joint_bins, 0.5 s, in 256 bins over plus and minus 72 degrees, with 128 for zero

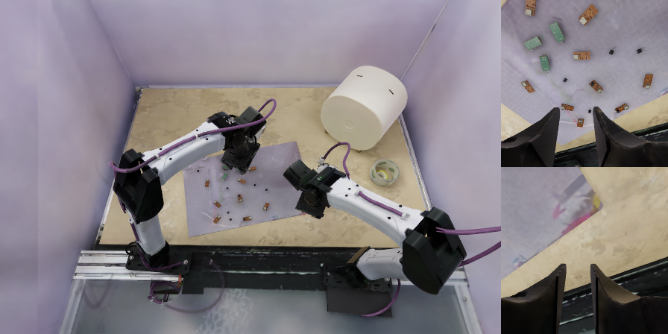R joints 45 78 52 -56 19 66, 178 -158 80, 31 -14 -94, -37 -93 2, 25. L joints -41 104 90 -61 -8 -16, 288 77 130, 27 -5 -96, -39 -92 -6, 35. Camera -139 -23 915, 48 7 -87, 8 -100 -3

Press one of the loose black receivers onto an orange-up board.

124 123 124 128 127 124 75 120 139 132 135 136 156 104
